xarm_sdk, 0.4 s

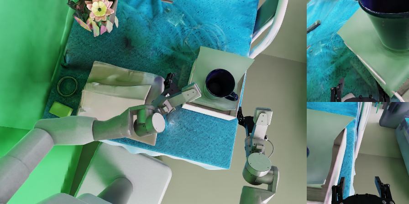R 568 -353 61, 79 13 -60, 26 -96 13, 68. L 556 -60 73, 77 -14 -62, -46 -80 -39, 69. Camera 304 -74 968, 16 8 -98, 41 -91 -1
right.set_servo_cartesian([567.8, -352.7, 60.7, 167.5, -52.3, 25.0])
right.set_gripper_position(828)
left.set_servo_cartesian([555.5, -59.7, 73.1, -148.0, -43.0, -53.1])
left.set_gripper_position(830)

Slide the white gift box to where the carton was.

right.set_servo_cartesian([551.8, -349.9, 58.7, 169.5, -51.3, 24.1])
right.set_gripper_position(850)
left.set_servo_cartesian([539.4, -75.2, 76.4, -149.0, -43.5, -54.6])
left.set_gripper_position(850)
